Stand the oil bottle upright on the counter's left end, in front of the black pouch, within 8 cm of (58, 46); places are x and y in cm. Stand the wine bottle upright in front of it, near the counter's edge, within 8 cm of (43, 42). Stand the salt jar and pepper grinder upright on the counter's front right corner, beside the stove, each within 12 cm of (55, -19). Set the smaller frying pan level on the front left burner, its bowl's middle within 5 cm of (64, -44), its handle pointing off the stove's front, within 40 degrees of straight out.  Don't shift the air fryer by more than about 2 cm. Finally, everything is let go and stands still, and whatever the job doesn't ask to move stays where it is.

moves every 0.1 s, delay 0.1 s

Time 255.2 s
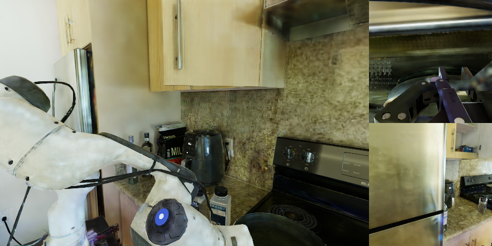C508 R538615352551577539440500580025e403511342

R497501500
R498501499
R498501499
R498501499
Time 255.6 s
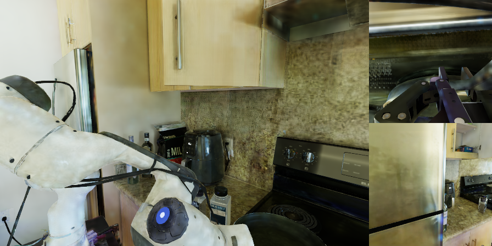C508 R537615352550578539440499580025e404511342

R498501499
R499501499500500500531
R499501499500500500531
R499501499500500500531
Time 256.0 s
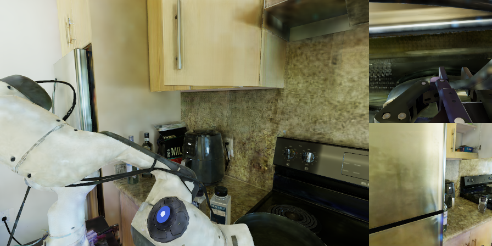C508 R537615352550578538439499580029e404511342

R499501499500500500523
R500500500500500499514
R500500500500500499505
hold
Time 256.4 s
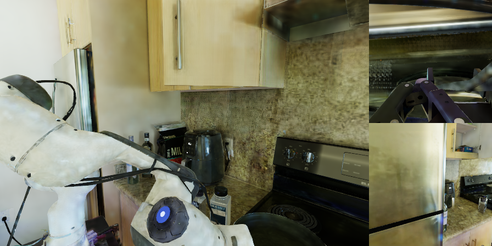C508 R537615352549578538440499580056e403510342

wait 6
R496492497
R493484495
R485468490500500499532
R479455487500499500532
R473447485500499501530
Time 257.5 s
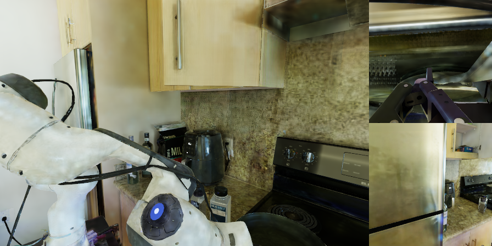C508 R536611349551577538440500580062e400509343

R470446484500499502520
R474455489500499503511
R478465494
R487479500
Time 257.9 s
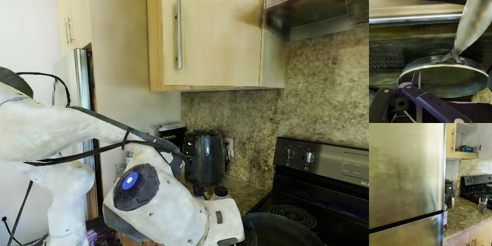C508 R529595343551577537439502579088e389505347

R493489504502500502500
R497495507502500502500
R499497508503500502500
R499497508503500502500
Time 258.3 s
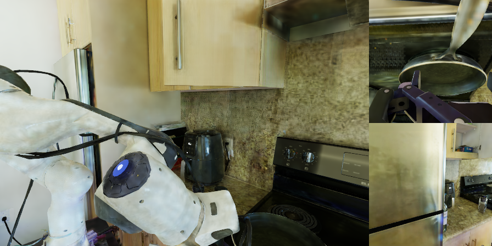C508 R526592341551578537439503579088e386504349

R499497507503501502500
R499497505
R499498502
hold
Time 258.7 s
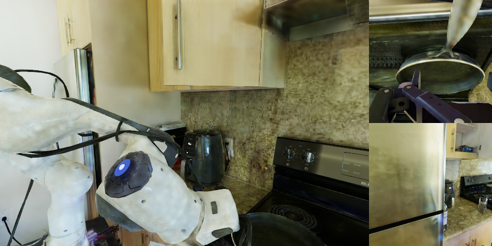C508 R526592343550577539439500579088e386503350

hold
hold
hold
hold
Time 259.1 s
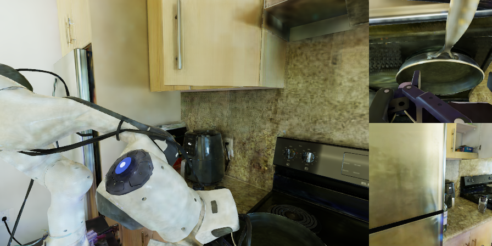C508 R526592343550578538440499580088e386503351

hold
hold
hold
hold
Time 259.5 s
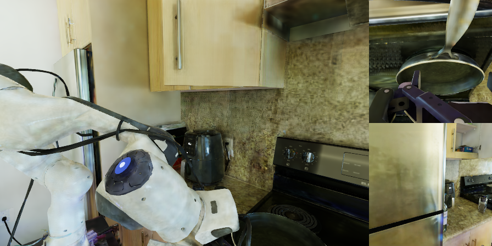C508 R526592343550578538440499580088e386503351

hold
hold
hold
hold
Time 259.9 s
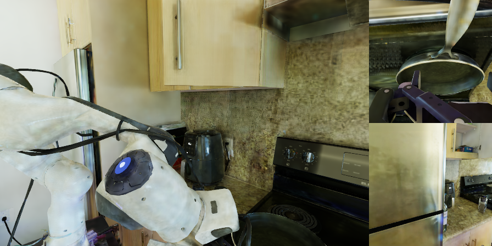C508 R526592343550578538440499580088e386503351

hold
hold
hold
hold
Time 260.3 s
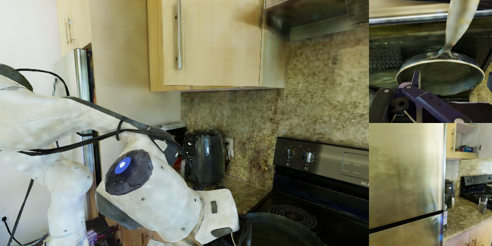C508 R526592343550578538440499580088e386503351

done
